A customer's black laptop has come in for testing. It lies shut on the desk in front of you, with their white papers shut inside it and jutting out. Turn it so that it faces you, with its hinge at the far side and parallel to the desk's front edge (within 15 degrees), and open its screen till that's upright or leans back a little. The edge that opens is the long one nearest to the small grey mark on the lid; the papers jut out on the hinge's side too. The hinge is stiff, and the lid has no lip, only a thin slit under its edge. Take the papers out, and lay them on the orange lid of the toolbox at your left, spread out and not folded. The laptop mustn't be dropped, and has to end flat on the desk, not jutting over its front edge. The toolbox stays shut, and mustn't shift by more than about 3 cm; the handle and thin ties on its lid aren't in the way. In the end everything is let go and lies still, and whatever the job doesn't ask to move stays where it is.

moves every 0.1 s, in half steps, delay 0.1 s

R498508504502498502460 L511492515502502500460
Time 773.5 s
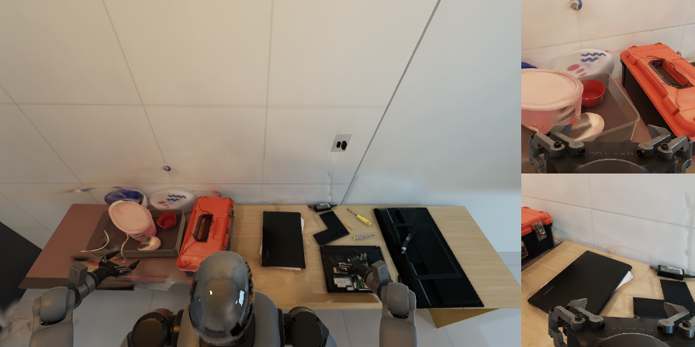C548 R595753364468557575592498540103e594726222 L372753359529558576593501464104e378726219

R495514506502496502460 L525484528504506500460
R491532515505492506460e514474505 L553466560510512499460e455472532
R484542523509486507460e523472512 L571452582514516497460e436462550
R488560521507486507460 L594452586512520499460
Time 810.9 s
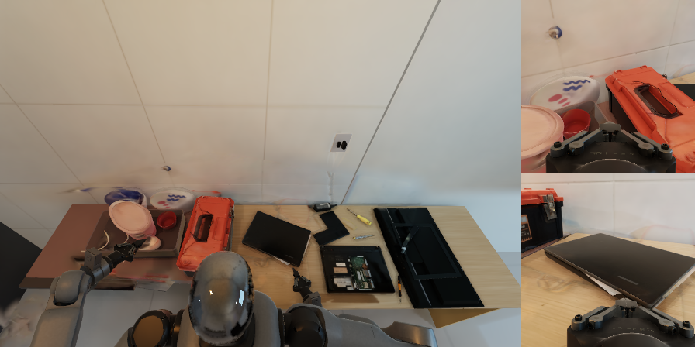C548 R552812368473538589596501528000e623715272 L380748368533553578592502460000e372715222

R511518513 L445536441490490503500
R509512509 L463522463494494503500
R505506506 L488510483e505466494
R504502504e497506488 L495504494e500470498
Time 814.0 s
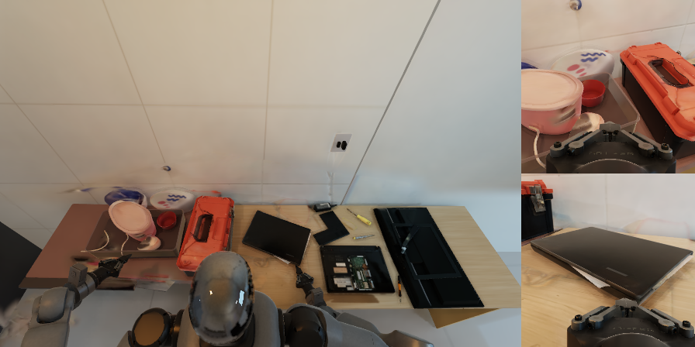C548 R557816374475538589596500527000e620722265 L371753359529558576593501464000e378707215

R496500500510536503500
R496496504510538503500
R499498506508534503500
R497496510508526503500e438572453
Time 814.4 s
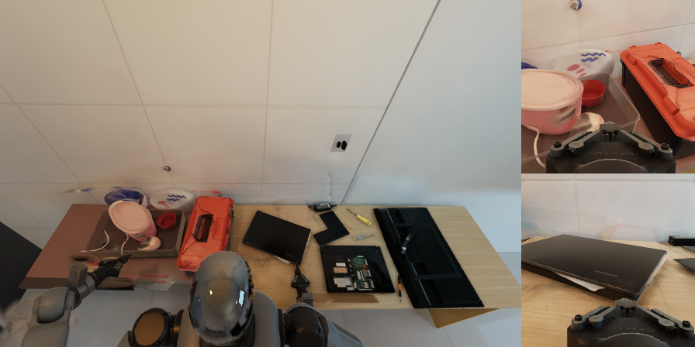C548 R557816374501531595600499499000e610738252 L371753359529558576593501464000e378707215

R501498510504514502500e464540473
R507496509
R511494513
R514494517
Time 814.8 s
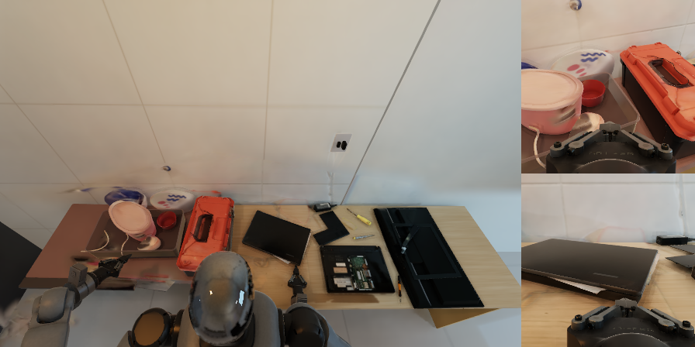C548 R557816374506531595600501493000e605745248 L371753359529558576593501464000e378707215

R514494519
R500500500500500500500
R500500500
R496500500
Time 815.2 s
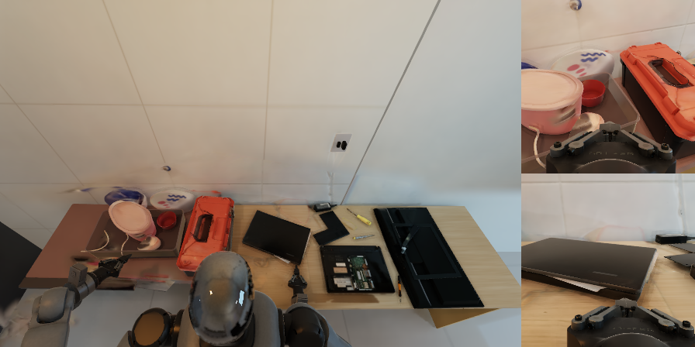C548 R557816374506531595600501493000e605744248 L371753359529558576593501464000e378707215

R496500498
R498502496
hold
hold
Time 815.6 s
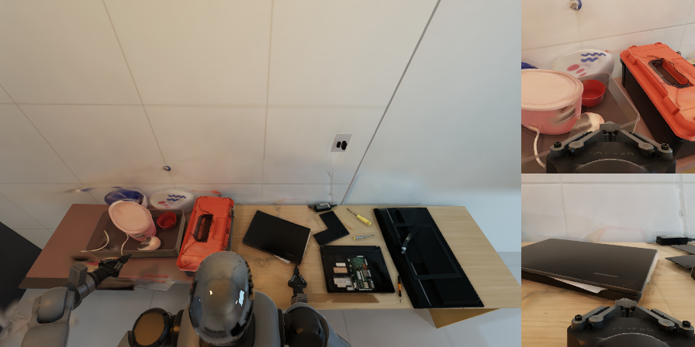C548 R557816374506531595600500494000e605745248 L371753359529558576593501464000e378707215

R500500500
R500498502502502500500
R501498506
R503498508
R505498508
R505498508
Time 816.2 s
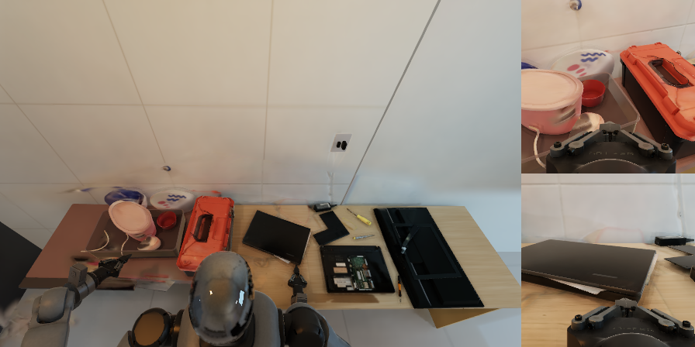C548 R557816375507530595600501493000e605745248 L371753359529558576593501464000e378707215

R507498511
R511496515
R514496519
R516494521
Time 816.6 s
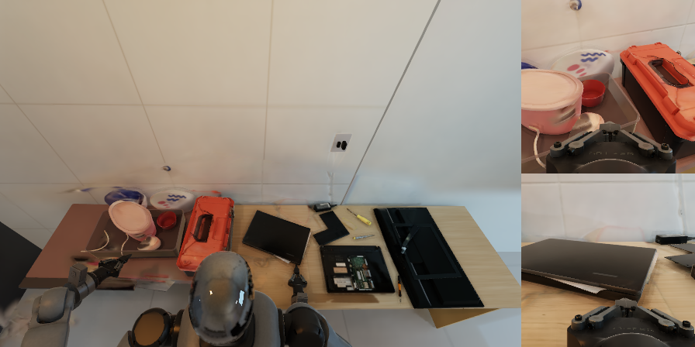C548 R557816375506531595600501493000e605745248 L371753359529558576593501464000e378707215

R516494523
R500500500500500500500
R500500500
hold
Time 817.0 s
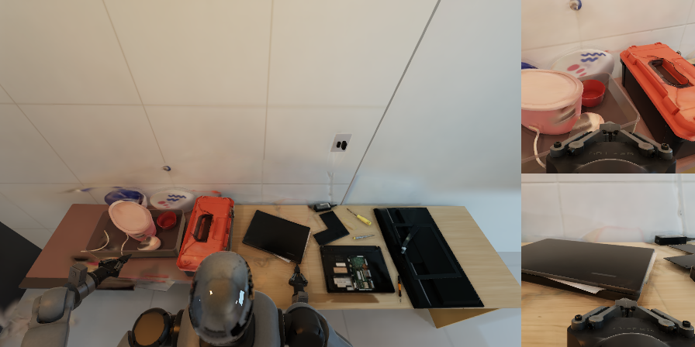C548 R558816375506531595600501493000e605745249 L371753359529558576593501464000e378707215

R500500504
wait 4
R503498510502500500500
R504496518504500498500
R505494516
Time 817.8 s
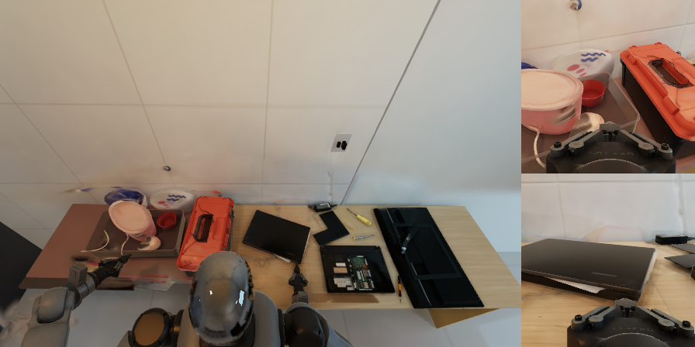C548 R558817377506531595600501493000e605746249 L371753359529558576593501464000e378707215

R505492516
R510490521
R516490527
R500500500500500500500
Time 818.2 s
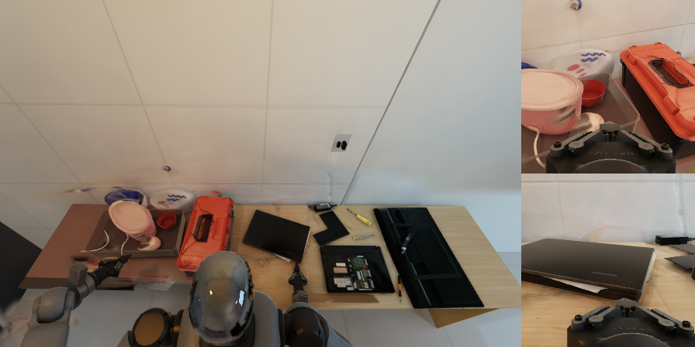C548 R558817378506531595600501493000e605746249 L371753359529558576593501464000e378707215

R500500500
R503500506
hold
hold
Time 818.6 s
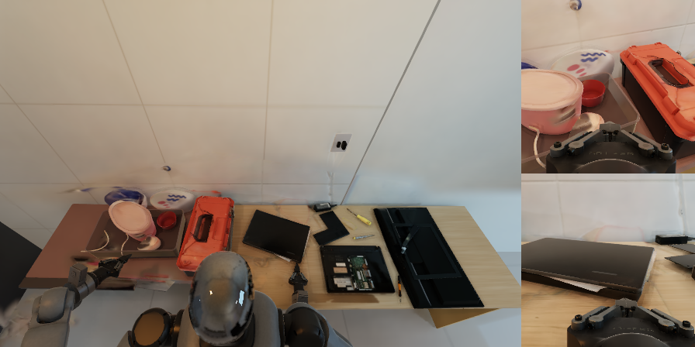C548 R558817378506531595600501493000e605746249 L371753359529558576593501464000e377707216

hold
R500498496 L515500515500506498500
R499498492502498500500 L530500527500512498500
R497494488 L565502557502526496500
R497494486 L589500581502538496500e410486598
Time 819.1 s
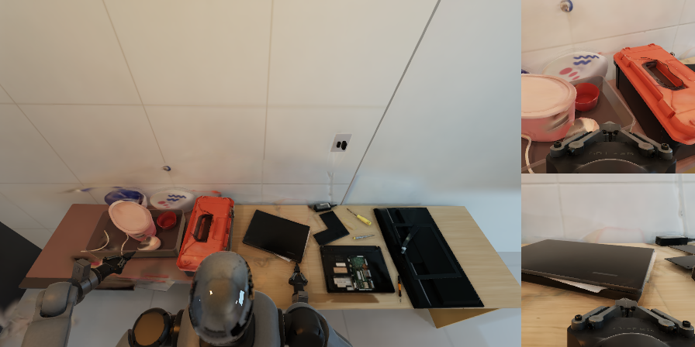C548 R558817377506530595600501494000e605746249 L378753365537557573589500455000e370706224

R497492490 L608498589502544498500e402484625
R497494494 L610498585500546500500
R500496496 L617494578498548502500
L619492574499546506500
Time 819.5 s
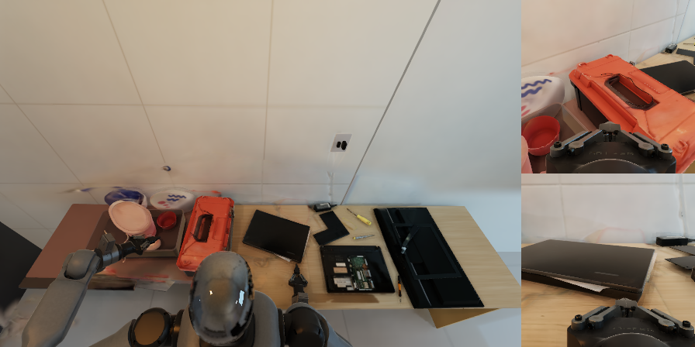C548 R557816375506530595600501494000e605745248 L400753381558556559572499430000e354705247

L622492564499546512500
L627490557499548514500
L631488549500548518500
L630490543500548522500
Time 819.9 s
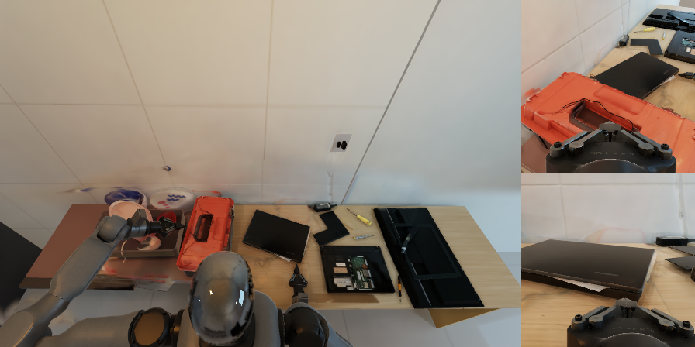C548 R557816375506530595600501494000e605745248 L427751393570563535542503409000e347704281

L625488533500548526500
L619490528501546530500
L610492521503542534500
L604496515503540538500
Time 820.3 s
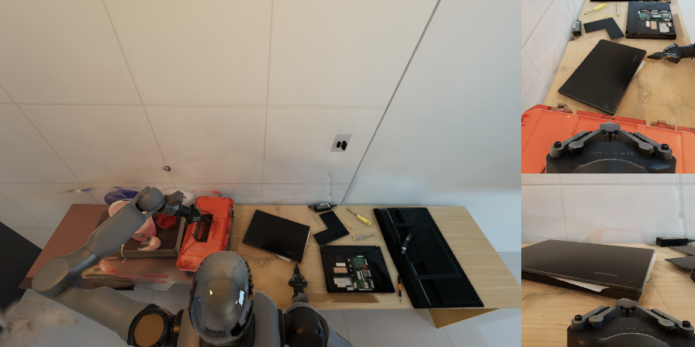C548 R557815375506530595600501494000e605744248 L456750399561579508503509400000e356697321

L591498510505538540500e593416624
L583498511508536541500e608398607
L567502510510532545500
L563504511510530547500
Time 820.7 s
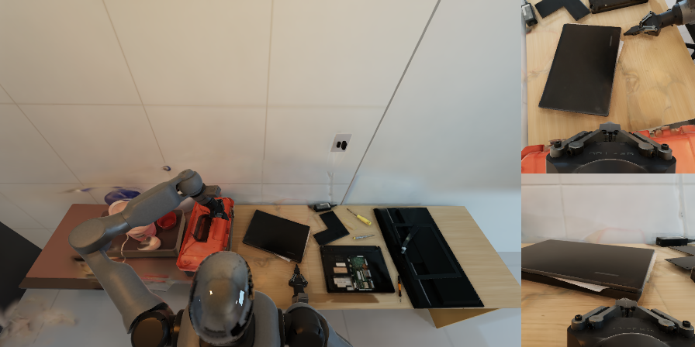C548 R557815375506530595600501494000e605744248 L473750400539592499476509403000e374683343

L552552522506522542500e632430567
L543600536501514534500e636460562
L520630542496504526500
L516634543494500519500
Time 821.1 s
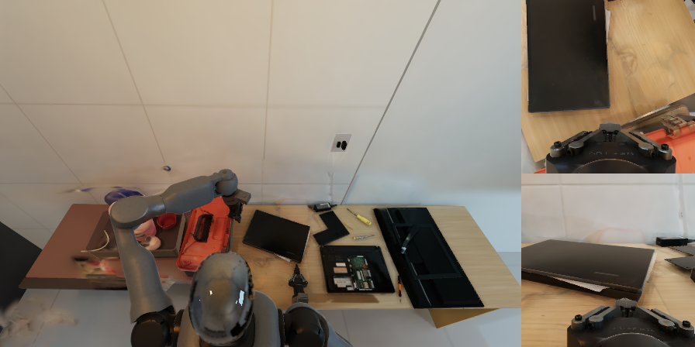C548 R557815375506530595600501494000e605744248 L485767405510599497459501409000e402674359

L505632536493498513500
L503626530495498508500e561554533
L494616521499498506500e538552521
L487608513
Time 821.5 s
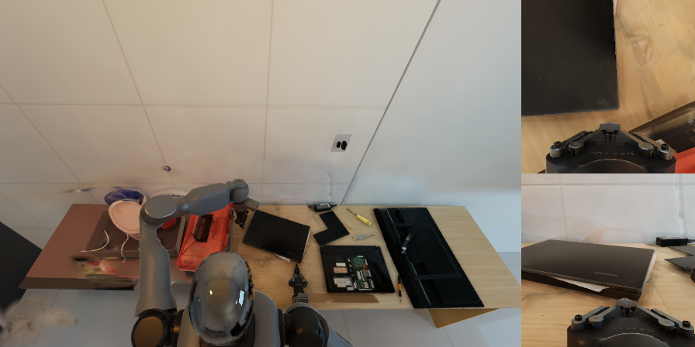C548 R557815375506530595600501494000e605744248 L486793411503600493459495409000e415685366

L489596507
L492586503
L496564502
L498548500
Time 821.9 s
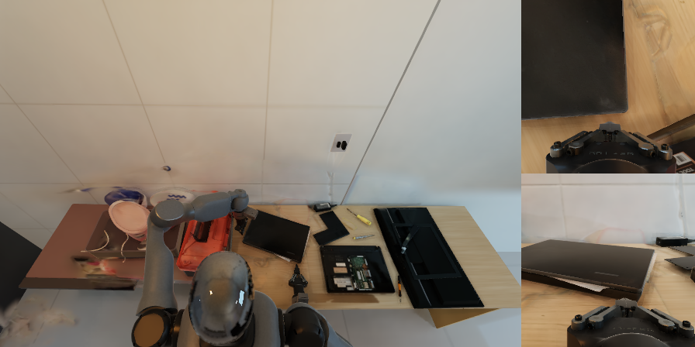C548 R557815375506530595600501494000e605744248 L484809411502600493459495409000e417694368

L500530504
L498520502
L498508502
L498504502e494510501
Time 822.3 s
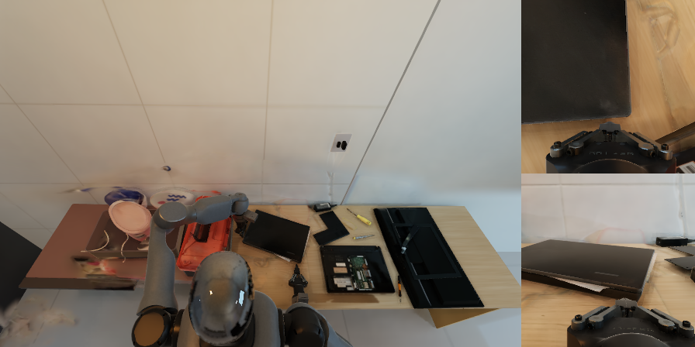C548 R557815375506530595600501494000e605744248 L484815411502600493460495409000e418698369

Le494510501
hold
L496500502
L496500502
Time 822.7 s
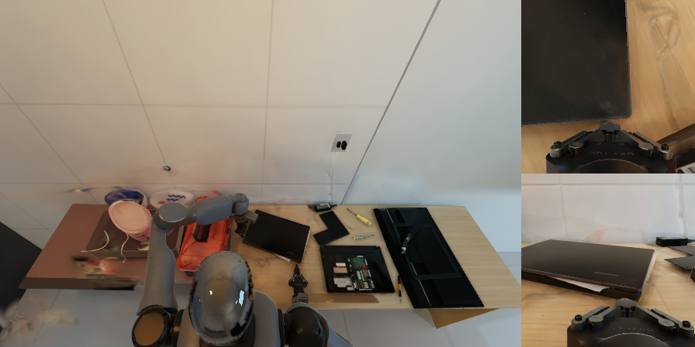C548 R557815375506530595600501494000e605744248 L485815412502600493459495409000e418699369

L496500502
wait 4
R503500506 L499500492
R505500510502502498500 L498502482
R505498514 L506502481
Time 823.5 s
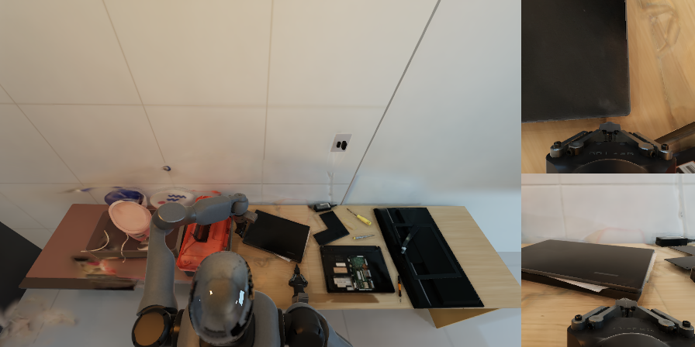C548 R558815376506529596600500494000e605745249 L484816410502600493460495408000e417699369

R505500514 L515500485
R505500512 L517498488
R507498511 L519498490
R507500511 L515498493
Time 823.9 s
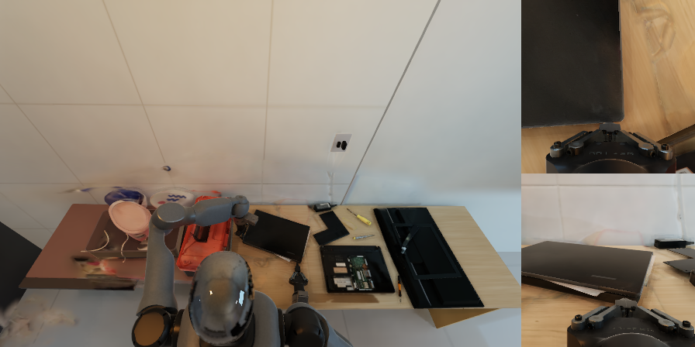C548 R558815377507529595600500493000e605746249 L485816409502600493460495408000e417699369

R507498511 L517498492
R511498515 L521498490
R516496517 L523500490500502496500
R500500500 L500500500500500500500
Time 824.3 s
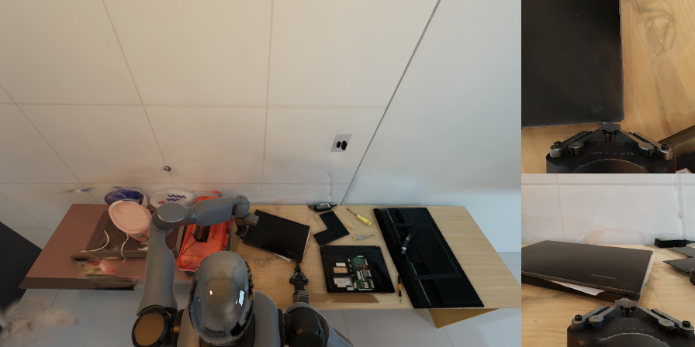C548 R559815378506530595600501493000e605745250 L485816409501600494461495408000e417699369

R500500500500500500500
hold
hold
hold
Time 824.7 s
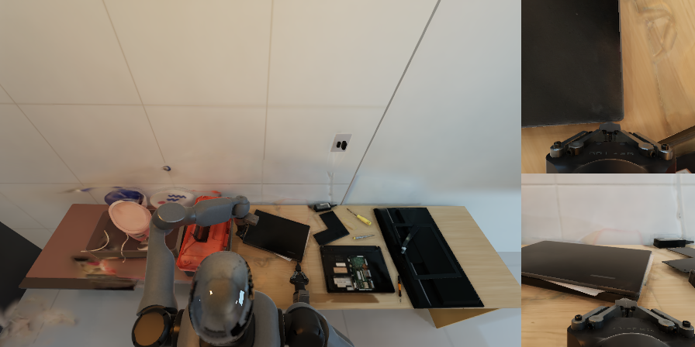C548 R559815378506529595600500493000e606745250 L485816409501600494461495408000e417699369

hold
R500496502 L506500497500502498500
R500492504 L510500495500504496500
R502490504 L511500493
R503488508 L513500491
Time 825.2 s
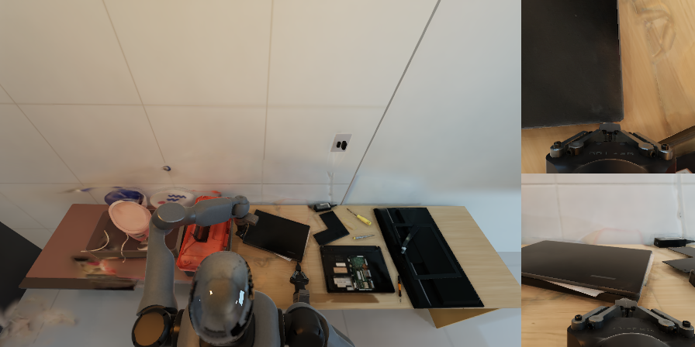C548 R559815378506530595600501493000e606745250 L485816408502600494460495408000e417699369

R503488508 L515498491
R503486510 L517498488
R505486512504498500500 L519498488
R507486511 L519498486
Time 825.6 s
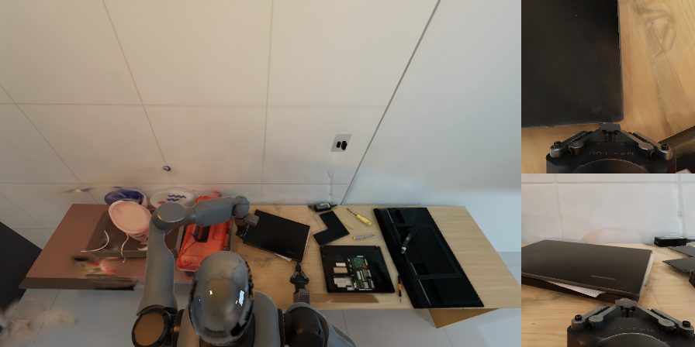C548 R560814378506531595600501494000e607744250 L485816408502600494461495408000e417699369

R509488513 L521500486
R511490515 L523500486498502496500
R514490517 L525500486497502494500
R516492517 L525500486497502494500
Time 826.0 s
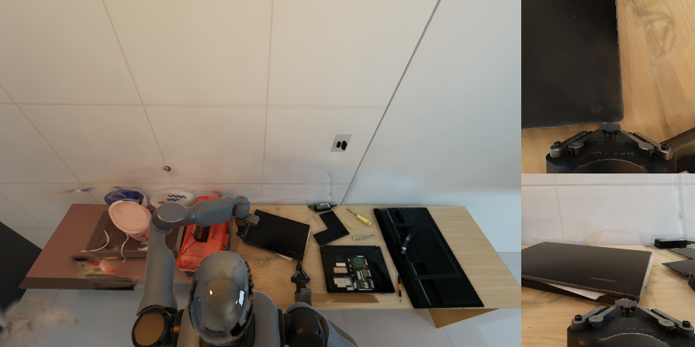C548 R561814379505530595600501494000e608743251 L486816408502600494461495408000e417699369

R514492517 L525500486499502494500
R514492517 L525500486499502494500
R514492517 L525500486497502494500
R514492517 L525500486497502494500
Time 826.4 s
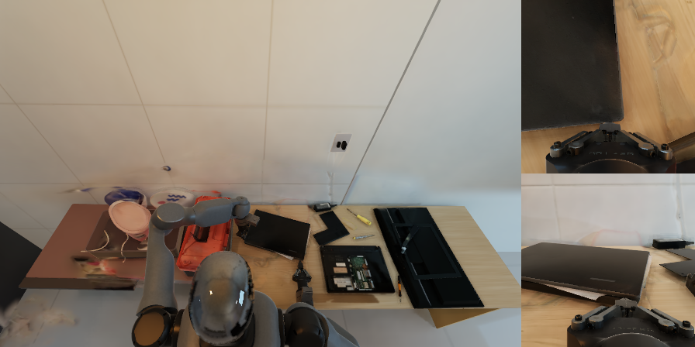C548 R563814381505530595600501494000e608742252 L487816408503600495461496408000e416700369

R500500500500500500500 L500500500500500500500
R500500500
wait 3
R497502492 L502500498498502498500
R497504486504500498500 L502500498498504496500
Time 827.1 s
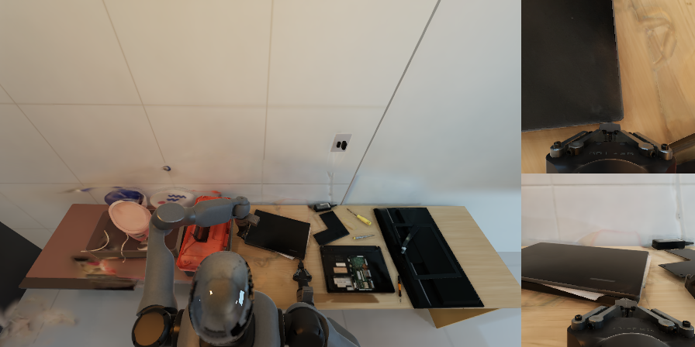C548 R563814381505530595600501495000e608742252 L487816408504600494461496408000e416700369

R497514490
R504524498
R505512510 L504502496
R505504514 L505502494
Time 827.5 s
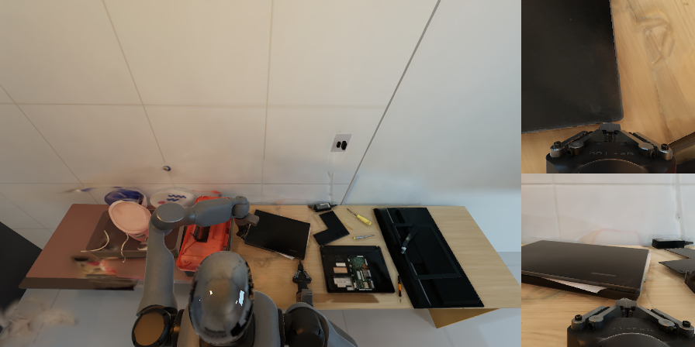C548 R563816380505529596600500495000e607744251 L487815408505600494460496409000e416700369

R505498512 L509502491
R505494512 L511500491
R503488510 L513500489
R501484510 L515502489
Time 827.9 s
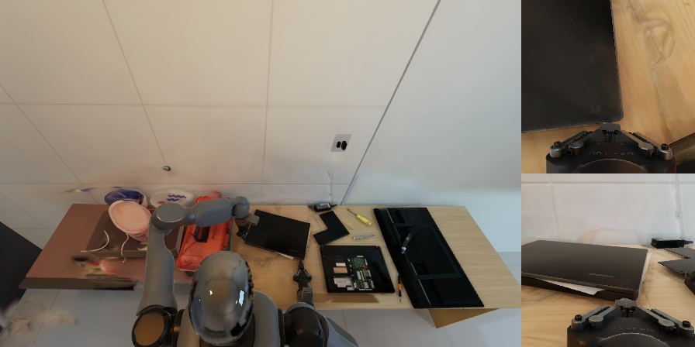C548 R563816381505530595600500494000e607744252 L487815408504600494460496408000e416700369

R503484512 L517502488
R507482513 L519500486
R509482515 L521500486498502496500
R510484517 L521500486
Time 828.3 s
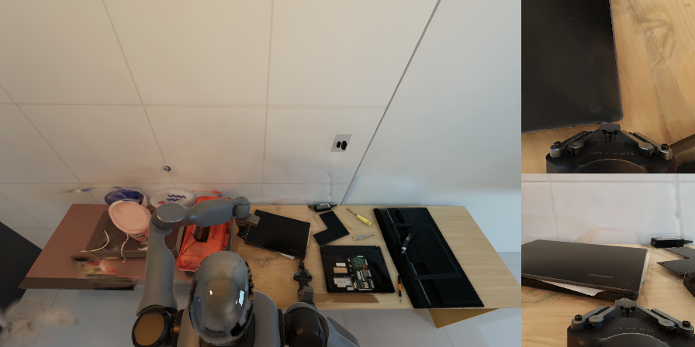C548 R564816382505530595600500494000e608743253 L488815407504600494461496408000e416700369

R508486517 L521502488499502494500
R510486517 L521502488499502494500
R510488517 L521500488
R512488519 L521500486
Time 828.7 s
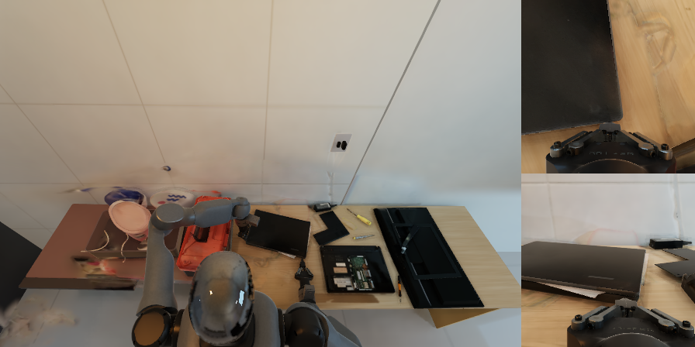C548 R566815383505530595600500494000e609742253 L489816407506600495461497408000e416700369

R512488519 L521500486497502494500
R514488519 L523500488497502494500
R512488517 L521500488
R512488517 L521500488
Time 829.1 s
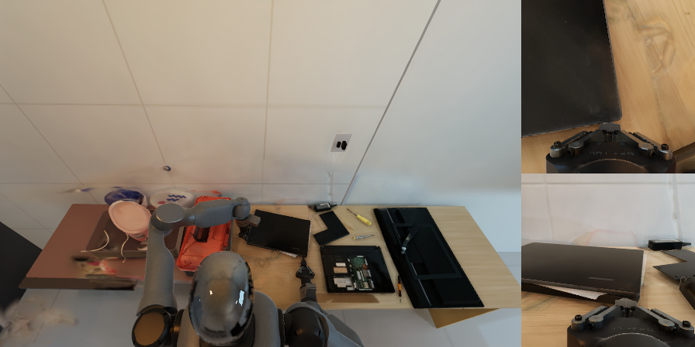C548 R567815385505530595600500495000e610742254 L490816406507600494461497408000e416701369

R512488517502498500500 L523500490499502494500
R500500500500500500500 L500500500500500500500
R500500500
hold
